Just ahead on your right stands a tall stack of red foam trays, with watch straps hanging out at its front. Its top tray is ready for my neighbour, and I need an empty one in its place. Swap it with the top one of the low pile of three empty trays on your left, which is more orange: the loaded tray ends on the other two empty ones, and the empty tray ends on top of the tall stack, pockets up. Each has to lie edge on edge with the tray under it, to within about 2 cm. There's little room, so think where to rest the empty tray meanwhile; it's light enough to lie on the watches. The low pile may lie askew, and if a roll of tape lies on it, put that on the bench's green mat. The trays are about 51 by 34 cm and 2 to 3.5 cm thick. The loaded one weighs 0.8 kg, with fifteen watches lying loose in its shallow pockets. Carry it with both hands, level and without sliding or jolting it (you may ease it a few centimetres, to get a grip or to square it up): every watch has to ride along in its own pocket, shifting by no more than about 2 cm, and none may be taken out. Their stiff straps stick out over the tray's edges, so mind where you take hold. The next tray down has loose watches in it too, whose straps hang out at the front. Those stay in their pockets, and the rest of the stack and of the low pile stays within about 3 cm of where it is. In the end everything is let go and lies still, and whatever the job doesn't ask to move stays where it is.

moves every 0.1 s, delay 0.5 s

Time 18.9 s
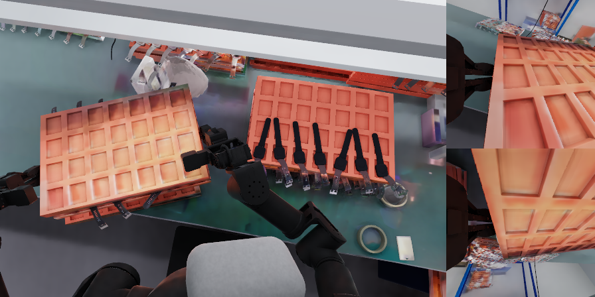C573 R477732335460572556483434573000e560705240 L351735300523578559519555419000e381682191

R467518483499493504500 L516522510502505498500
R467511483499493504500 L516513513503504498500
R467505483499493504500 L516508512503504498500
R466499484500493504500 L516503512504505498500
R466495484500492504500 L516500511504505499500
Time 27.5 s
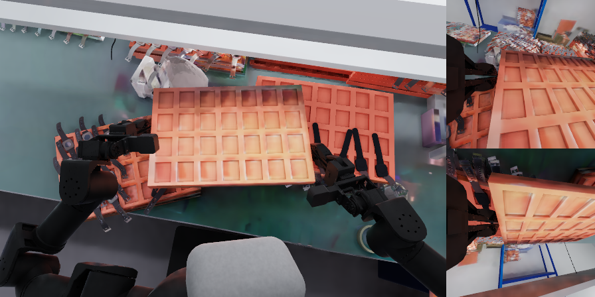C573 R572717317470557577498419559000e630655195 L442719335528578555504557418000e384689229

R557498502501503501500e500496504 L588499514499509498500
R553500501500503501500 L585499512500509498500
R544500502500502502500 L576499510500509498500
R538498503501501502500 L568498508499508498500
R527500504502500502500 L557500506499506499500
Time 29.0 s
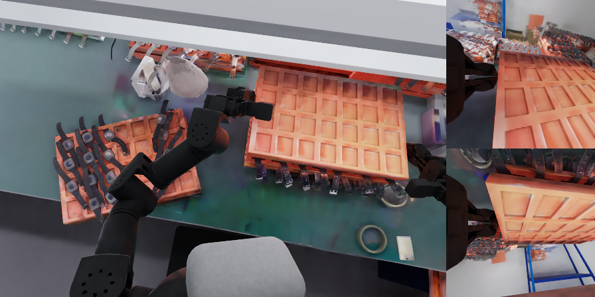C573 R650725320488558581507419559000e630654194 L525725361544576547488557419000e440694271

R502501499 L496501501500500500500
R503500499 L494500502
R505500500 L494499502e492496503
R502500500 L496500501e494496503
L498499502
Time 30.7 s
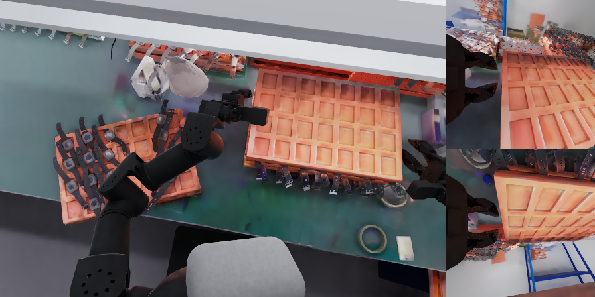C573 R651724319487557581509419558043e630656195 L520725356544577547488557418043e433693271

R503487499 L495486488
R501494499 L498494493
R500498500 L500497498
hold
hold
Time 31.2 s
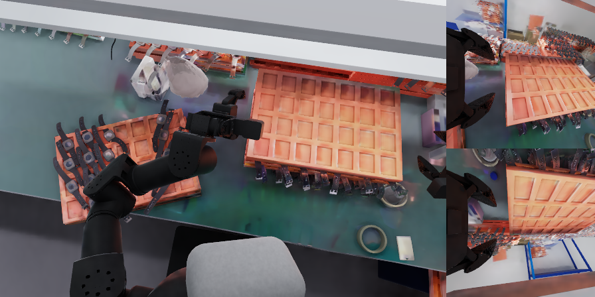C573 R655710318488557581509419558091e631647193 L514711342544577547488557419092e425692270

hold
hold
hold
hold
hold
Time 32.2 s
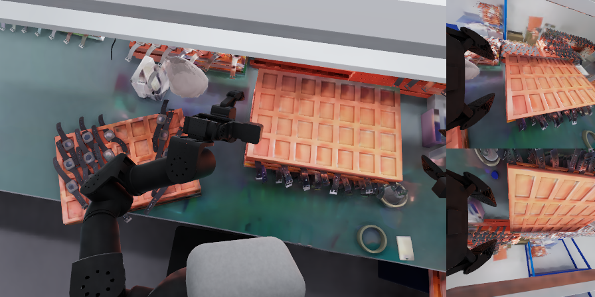C573 R656708318488557581509419558092e631645193 L514709339544577547487557419092e424691271

hold
hold
hold
hold
hold
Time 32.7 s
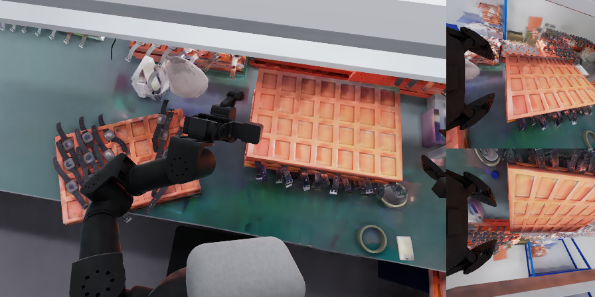C573 R656708318488557581509419558092e631645193 L514709339544577547487557419092e424691271

done
